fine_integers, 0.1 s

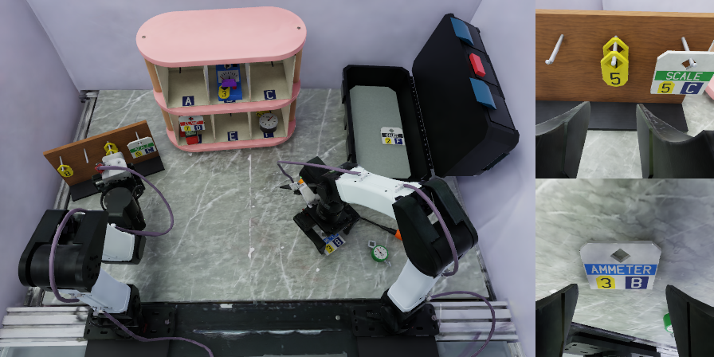R 204 -177 21, 0 0 -100, 59 -81 0, 80. L 352 367 123, 91 40 -3, 40 -92 0, 41. Camera -185 13 961, 52 -3 -85, -2 -100 2
20350,-17703,2097,29843,9772,72,8006,35159,36700,12307,-20202,-4208,-19653,4062

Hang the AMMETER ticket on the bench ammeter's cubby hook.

20609,-17529,970,29841,9774,70,7988,35155,36702,12303,-20209,-4194,-19645,4162
